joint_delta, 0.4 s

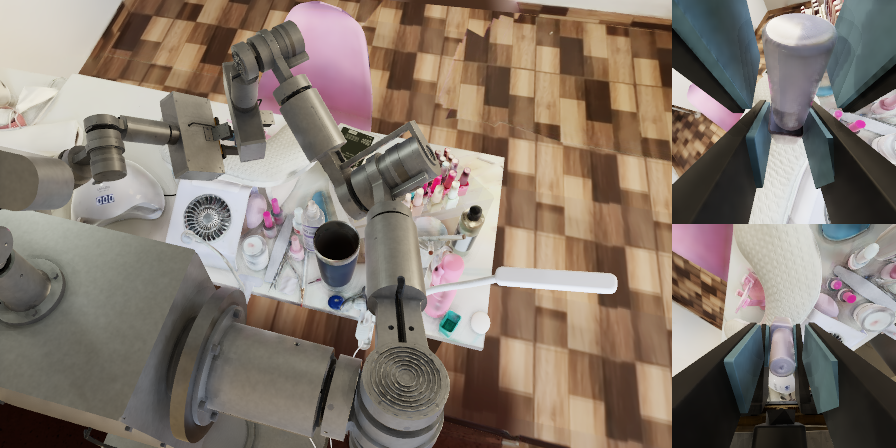R joints -16 103 47 -55 41 97 108, 475 -5 262, 24 25 -94, -82 -46 -33, 29. L joints -119 -103 153 -103 0 84 -1, 480 17 226, 55 -49 -67, -82 -46 -34, 23. Camera -119 -345 1049, 49 13 -86, 25 -97 0

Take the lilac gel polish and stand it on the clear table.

R512442507468539532440500 L527557490387495553499486
